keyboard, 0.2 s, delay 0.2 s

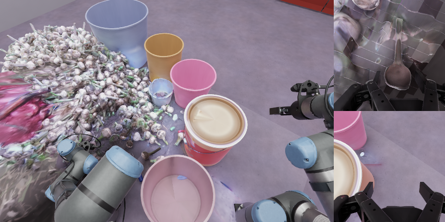R 493 647 442, 2 87 50, 100 -1 -2, 87. L -465 1058 329, 0 100 0, 98 0 -19, 68. Camera 1083, -1 82 57, 100 1 0

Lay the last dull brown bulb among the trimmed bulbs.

L> x9
